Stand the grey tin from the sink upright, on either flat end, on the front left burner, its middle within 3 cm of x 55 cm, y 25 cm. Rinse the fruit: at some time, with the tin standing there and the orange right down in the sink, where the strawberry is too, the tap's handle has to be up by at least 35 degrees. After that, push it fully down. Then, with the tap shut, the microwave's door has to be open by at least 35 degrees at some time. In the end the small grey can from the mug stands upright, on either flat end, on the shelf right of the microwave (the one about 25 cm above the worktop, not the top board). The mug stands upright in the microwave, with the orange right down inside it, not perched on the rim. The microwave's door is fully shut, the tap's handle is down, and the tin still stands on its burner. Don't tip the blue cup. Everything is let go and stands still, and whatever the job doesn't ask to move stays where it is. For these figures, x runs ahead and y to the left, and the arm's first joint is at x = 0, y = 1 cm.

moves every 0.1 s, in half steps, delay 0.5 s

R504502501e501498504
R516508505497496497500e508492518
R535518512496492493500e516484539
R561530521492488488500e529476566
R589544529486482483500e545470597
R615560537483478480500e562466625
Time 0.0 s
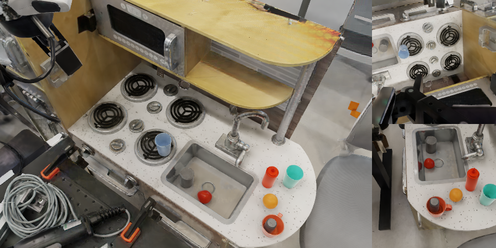C554 R441607360498595531429477567088e386516239

R631578545479472481500e582470648
R643600549478466482500e603478667
R652620551476462483500e623492677
R656642549476456484500e641512680
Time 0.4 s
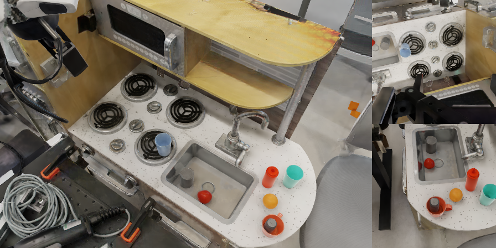C554 R446610361501596528426482564088e389514244

R655664546477452486500e657534677
R651684538478450490500e669556669
R645700528479448494500e677580654
R632712521483446499500e683604635
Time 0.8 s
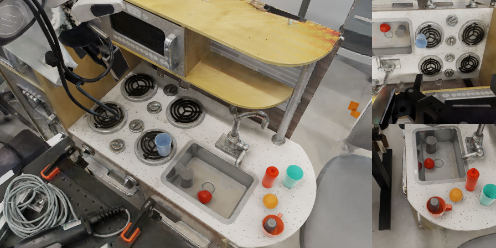C554 R463623365507598520416495554088e400512262

R614720514488446502500e682622612
R595724510493448504500e675638589
R576724503497450505500e662648568
R558716498500452508500e647654548
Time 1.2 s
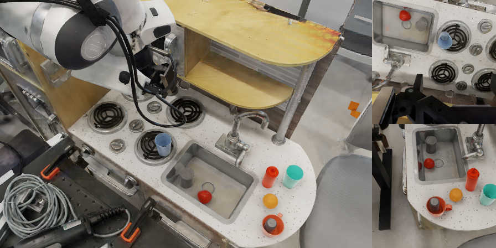C554 R481644367510599511407505535088e417515282

R542702495504456507500e631652530
R529682493507462508500e612646515
R519658494508466506500e591632503
R512630498508472506500e572614496
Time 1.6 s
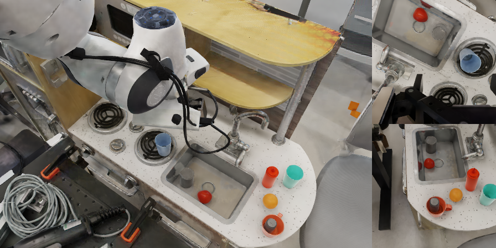C554 R495676365507600504401506509088e440530298

R509598503509478503500e554590491
R511562509509484501500e537562490
R512530513506490500500e522536491
R513508515506494498500
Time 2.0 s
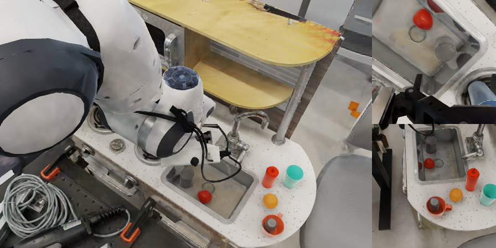C554 R499709360500600505401501486088e459551304

R513496515504496499500
R512492511
R511494507
R510494505
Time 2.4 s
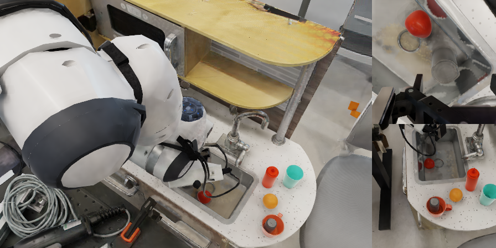C554 R498723359497600507402499478088e466563304

R509496501
R506498500
hold
hold
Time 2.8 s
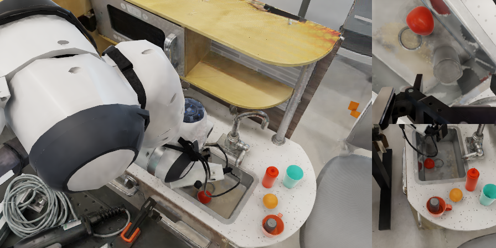C554 R499722360498600507403499478088e467564304

hold
R496502501
hold
hold
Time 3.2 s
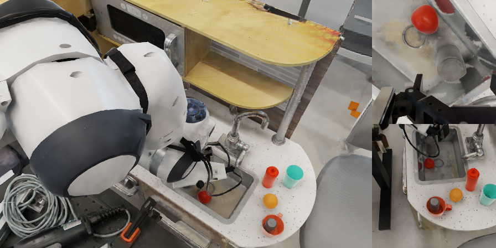C554 R501722360498600509403500477088e468564303

hold
hold
hold
R503522501500500500476
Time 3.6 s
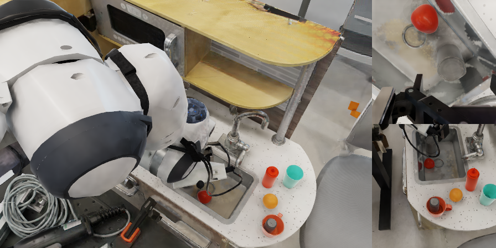C554 R500722360498600509403500477088e468564302

R503544501500500500476
R503556503500500500480
R503560503499500498490
R508550504
R508538506
R511526507
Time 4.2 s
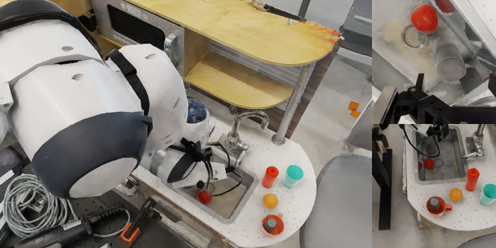C554 R500723360497600508403499477074e468566303

R511518507
R510510505503498495500
R509506503
R507502502
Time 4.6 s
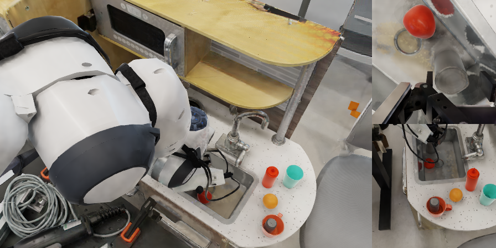C554 R499731360496600507403497477063e469572304

R507502502
R506502500503500495460
R504502501501500496460
R502502499501500497460
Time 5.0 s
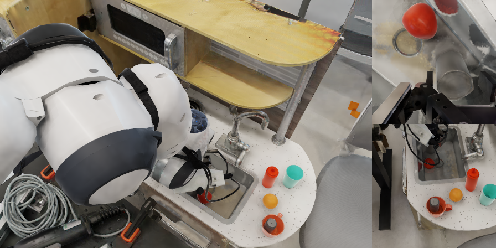C554 R500733361496600507403498477063e470574305

R498500501499500498460
R498498501500500500460
R497500499500502500462
R497498499500502500462
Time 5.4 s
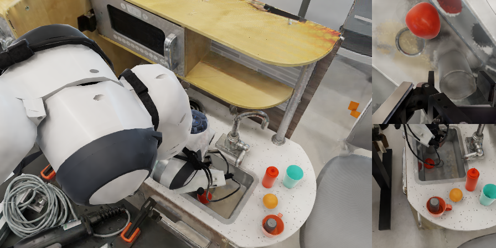C554 R501733361497600508403499476050e470574305

R497498499500502500462
hold
hold
hold
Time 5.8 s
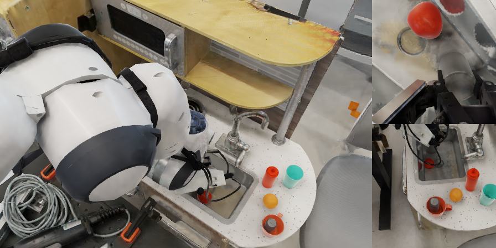C554 R501733361498600508403500476038e469575306

hold
R497468497
R497438499
R495396497
R495362497
R486340496
R478332490
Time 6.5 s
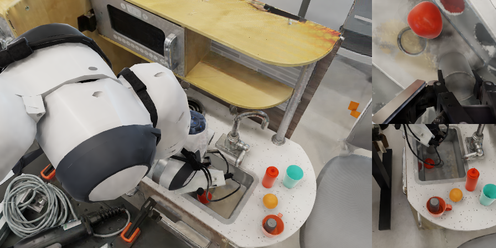C554 R501733361498600509403500476038e469573305

R472336484495500506490
R469346481495500506490
R472390477495500506490
R478432478497500505490
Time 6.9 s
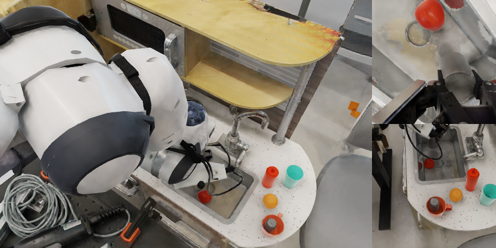C554 R502720363500599510403503477038e466564303

R483466480497500505490
R488484483498500507490
R492490488498498507490
R496488493
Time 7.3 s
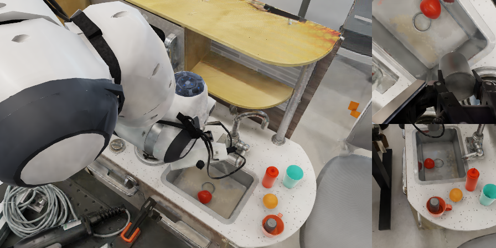C554 R500700364500600510403503477038e461549299

R499488496
R501488497
R502492499
R500494500
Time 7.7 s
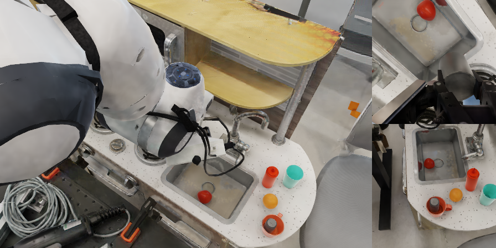C554 R498697362499600509403501477038e459544296

hold
hold
hold
hold
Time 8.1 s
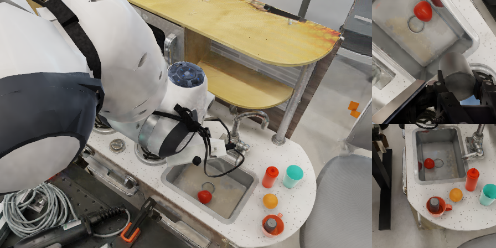C554 R498696361497600509403500477038e460544294

R470484503499496498490
R442466508499492498490
R419460521499490498490
R410458533501490497490
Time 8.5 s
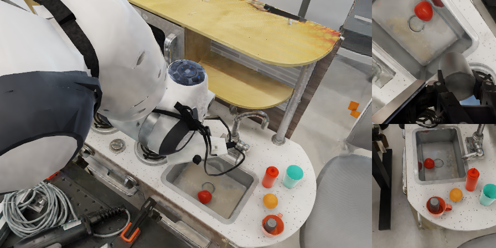C554 R498695362497600508403499476038e459543294

R410462539501490496490
R436474531
R443486539501498496490
R445496547501498497490
R439502559
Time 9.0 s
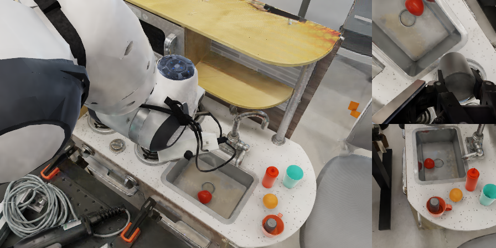C554 R490692363496600508404498472037e457540294

R453504550
R448506556503500497490
R448510561503498497490
R442512569
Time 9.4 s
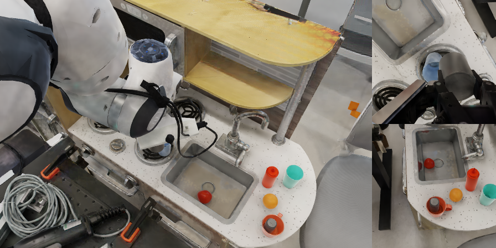C554 R479689368496600507406498466037e451536297

R458512559
R457516564503498497490
R457518568
R451522576503498497490
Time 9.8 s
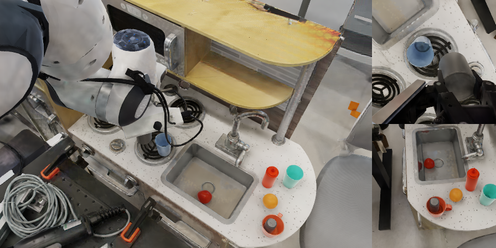C554 R468688375495600507407498463037e447536302

R464522564
R460526567501498496490
R458530568501498496490
R451532576501496496490
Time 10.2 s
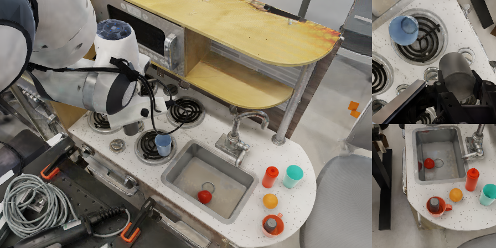C554 R459688382495600507408498461037e444537306

R463530562
R464540566
R469550568
R465562576499500496490
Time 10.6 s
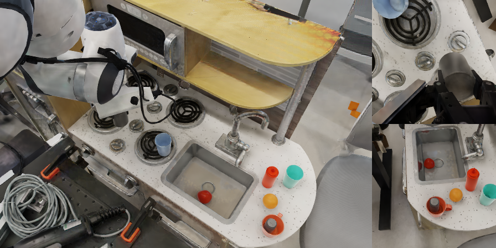C554 R450689390495600508409498459037e441538311

R474556563
R479570561
R485582559
R493578552
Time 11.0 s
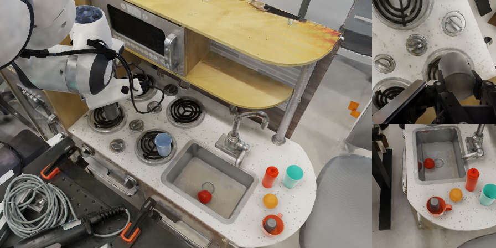C554 R442691397495600508410499456037e438542316

R495578545
R499576538
R505566530503504495490
R508558525503504495490
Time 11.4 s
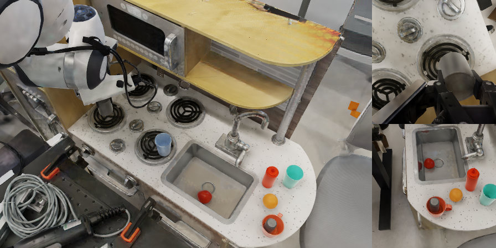C554 R437697404494600507411498455037e437548323

R507548523503502495490
R507540523505502494490
R507532523505502494490
R507526521505502494490
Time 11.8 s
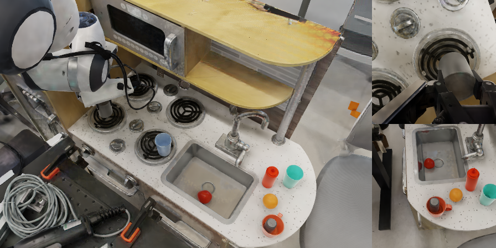C554 R435705408494600506410497456037e437554327

R504522520505502494490
R504522518505502494490
R504522518505502494524
R505522517505502496524
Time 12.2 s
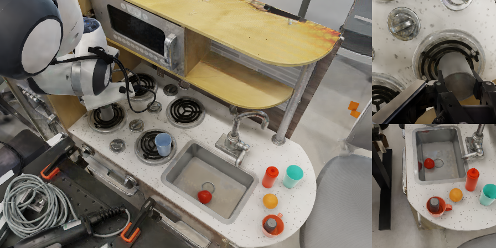C554 R436709408494600506410497456037e437558329

R502520514503502497525
R501516510502502499517
R502508506502502499507
R501502504
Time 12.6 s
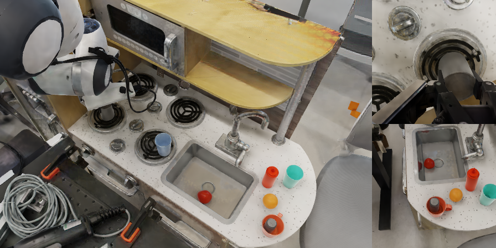C554 R436709409495600506410498456037e437559330

hold
R501496497
R499496498
R499496496
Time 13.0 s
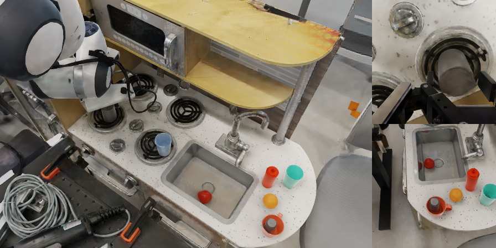C554 R436712410496600508410500457062e436561331

R499496496
R499496496
R499474496
R499452496
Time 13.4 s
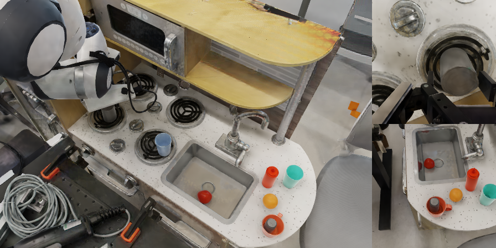C554 R436712411496600508410500457062e436560331

R499424496
R497404490
R495420483
R494444475494500502500
R495470470493502504500
R493488471493502504500
R492494475494502506500
R493494479494502506500
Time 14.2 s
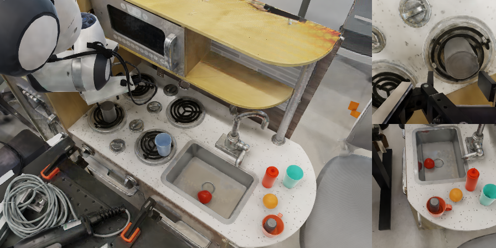C554 R437703414498599511410503456062e435556329

R495492485
R497490490
R498492494
R499496498
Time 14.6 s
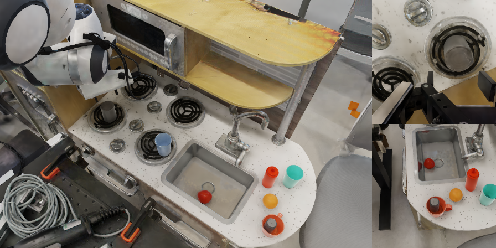C554 R437700412498600510410502456062e435553327

hold
hold
hold
hold
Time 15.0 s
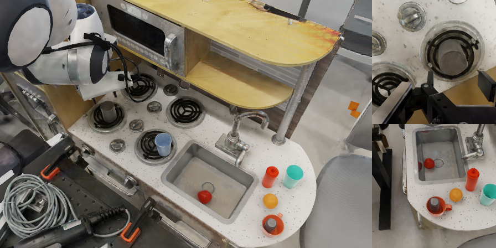C554 R436699410496600508409499458062e436552326

hold
hold
hold
hold
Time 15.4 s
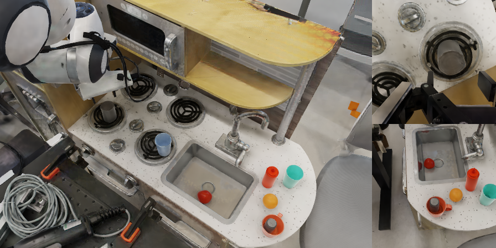C554 R436699410496600507410499457062e436551326

hold
R512488479
R524474455
R526470448
R535460437502502499500
R539454431504504499500
R541452424506506498500
R529460440506504498500
R536468442506508500500
R543474444506514500500
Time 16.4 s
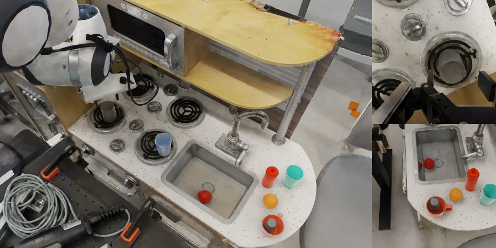C554 R440697404496600506410499457062e438548322

R555478443506518500500
R545484456506514500500
R551486457506516500500
R555488455506518498500
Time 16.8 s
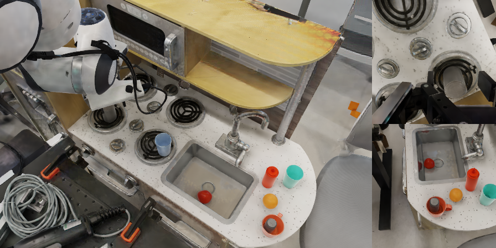C554 R447693395497600506408500460062e440542316

R566488450506522498500
R553490462506518498500
R556488459508518498500
R560490458508520498500
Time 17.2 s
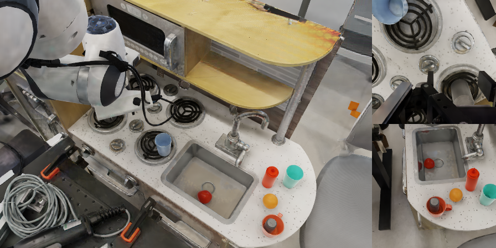C554 R455691387497600507405499468062e442539311

R568490451508522498500
R555490462506518498500
R557490461506518498500
R561488460506520498500
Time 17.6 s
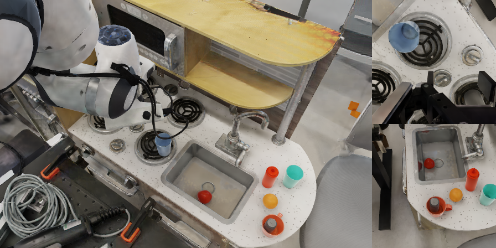C554 R463691381497600508403499476062e445538307

R569488453507522496500
R556490464507516496500
R558490459507518496500
R560490458506520498500
